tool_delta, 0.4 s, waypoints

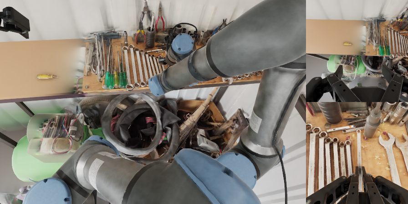R 138 715 690, -2 87 49, 100 -1 7, 8. L -342 328 383, -8 87 48, 98 -1 18, 88. Camera 757, 6 85 53, 100 -7 0

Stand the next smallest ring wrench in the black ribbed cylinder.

R565523422482492434492
